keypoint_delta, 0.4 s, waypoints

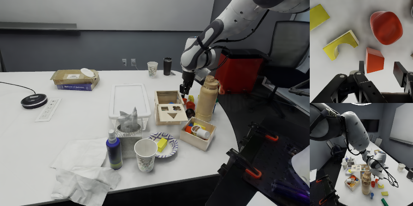R 209 530 893, -1 100 0, -59 0 -81, 50. Camera 605, 2 56 83, 100 -4 0

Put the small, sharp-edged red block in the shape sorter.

R497534502498500496503500504
